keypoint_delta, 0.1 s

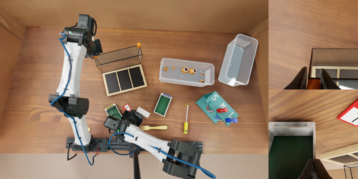R 13 787 34, 28 82 50, -86 -1 51, 3. L -210 674 343, -8 97 25, 97 1 25, 16. Camera 862, 0 98 20, 100 0 0

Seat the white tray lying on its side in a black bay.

R502460500494501503502501498 L503503499498502494508502498
